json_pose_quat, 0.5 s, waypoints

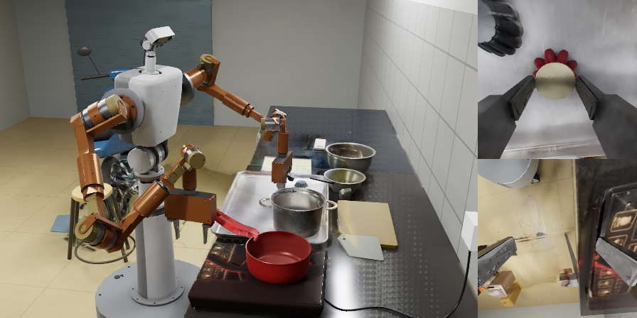R 343 -464 96, 0 -2 -100, 100 2 0, 84. L 486 91 43, 0 -1 -100, 0 -100 1, 43. Camera 940 -1679 848, -32 88 -34, 94 34 0
{"right": {"position": [0.343, -0.464, 0.096], "rotation": [0.006, 0.700, 0.714, -0.005], "gripper": 0.084}, "left": {"position": [0.486, 0.091, 0.043], "rotation": [0.003, 1.000, -0.001, 0.002], "gripper": 0.043}}

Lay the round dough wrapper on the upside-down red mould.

{"right": {"rotation": [0.005, 0.700, 0.715, -0.006]}, "left": {"position": [0.488, 0.090, 0.039], "rotation": [0.004, 1.000, -0.002, 0.003], "gripper": 0.060}}
